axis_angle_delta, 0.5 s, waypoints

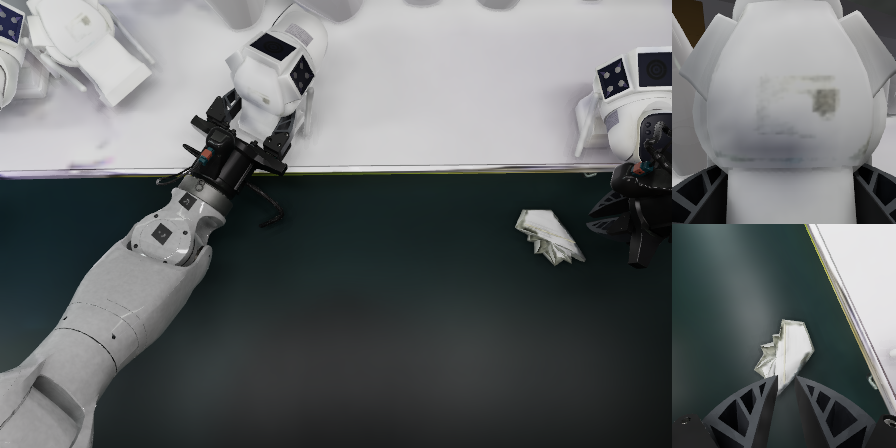R 389 -343 86, 14 36 -92, 94 -35 0, 13. L 584 90 71, 86 -50 3, -50 -87 0, 65. Camera 144 1 836, 31 0 -95, 0 -100 0

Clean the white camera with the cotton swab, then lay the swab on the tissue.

right position: 0.0 0.0 0.0; rotation: 0.15 0.53 -0.84 0.6; gripper: 1.4
left position: -1.0 0.3 -2.0; rotation: 0.47 0.87 0.14 2.1; gripper: 2.5
